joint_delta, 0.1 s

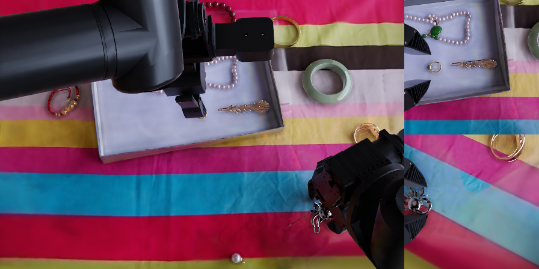R joints -62 -54 95 -131 -159 -52 -70, 320 -184 11, 0 -1 -100, -89 -45 0, 37. L joints -96 17 -109 -86 51 57 -39, 485 17 72, 1 -14 -99, -100 0 -1, 35. Camera 145 7 851, 34 0 -94, -1 -100 -1

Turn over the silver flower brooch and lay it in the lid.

R494496497492499502493491 L500500500500500500500501
